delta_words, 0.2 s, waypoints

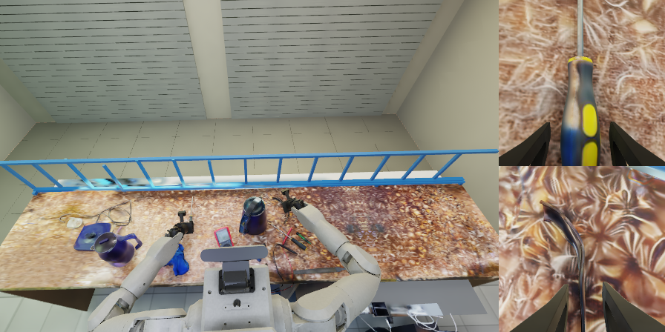R 213 1322 743, -24 81 53, 91 0 42, 28. L -394 1328 606, 8 78 62, 99 -14 4, 49. Camera 1352, -1 78 63, 100 2 0

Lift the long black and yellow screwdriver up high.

R right 3 up 34 near 21 tipaway 0 open 12 L left 5 up 43 ccw 1 open 1
